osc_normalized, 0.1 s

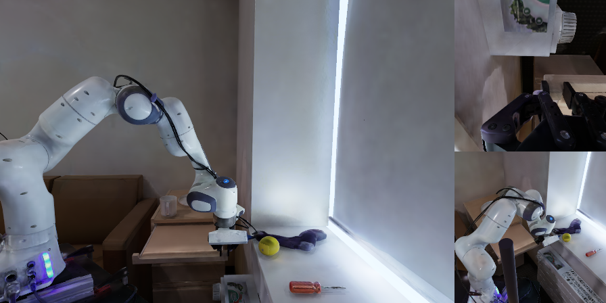R 559 -245 -3, 24 23 -94, -65 76 2, 27. Camera -197 -842 527, 79 61 -12, 61 -79 0

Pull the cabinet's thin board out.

[0.000, 0.000, 0.000, 0.000, 0.000, 0.000, 0.99]
